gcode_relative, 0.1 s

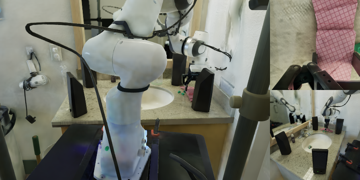R 606 -288 29, -1 7 -100, -22 97 7, 60. Camera -564 -122 526, 90 14 -40, 15 -99 0

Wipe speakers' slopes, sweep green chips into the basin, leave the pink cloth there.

G91 G1 X-2.7 Y11.4 Z0.1 A0.0 B0.0 C0.0 S20.2
